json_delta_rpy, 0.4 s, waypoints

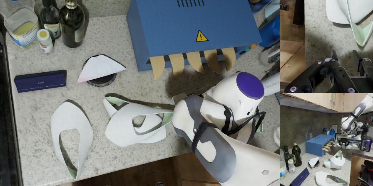R 439 -157 143, -6 2 -100, 97 25 -5, 32. Camera 301 203 953, 27 -23 -94, -6 -97 22

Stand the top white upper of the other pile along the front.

{"arm": {"position": {"x": -8.1, "y": 74.3, "z": -7.5}, "rotation": {"roll": -3.3, "pitch": -1.2, "yaw": 21.7}}}
